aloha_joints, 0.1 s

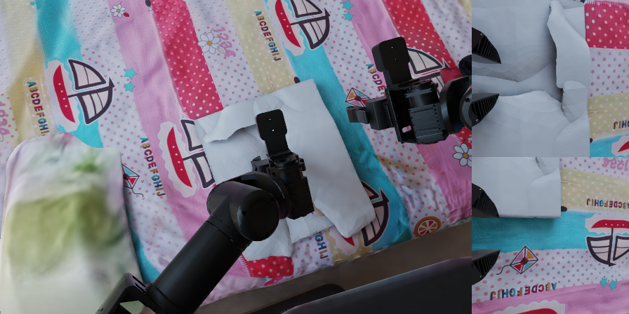R joints -11 -62 31 -110 -95 42 -43, 416 -322 118, 45 0 -89, 0 -100 0, 39. L joints -26 4 -62 -82 77 30 68, 392 -109 56, 47 -10 -88, -9 -99 6, 36. Camera 160 54 929, 29 -10 -95, -34 -94 0
[-0.451, 0.069, -1.079, -1.430, 1.342, 0.520, 1.192, 0.39, -0.197, -1.075, 0.547, -1.912, -1.659, 0.739, -0.755, 0.41]

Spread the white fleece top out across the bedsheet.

[-0.449, 0.069, -1.085, -1.418, 1.335, 0.510, 1.177, 0.38, -0.197, -1.075, 0.547, -1.912, -1.659, 0.739, -0.755, 0.42]
